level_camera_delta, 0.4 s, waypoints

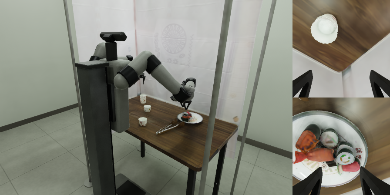R 293 528 1235, 6 100 1, -27 1 96, 50. L -68 435 1580, 2 99 13, -100 1 8, 78. Camera 625, 0 34 94, 100 0 0

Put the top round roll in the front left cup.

R509497510502503498501 L498498500501500502501
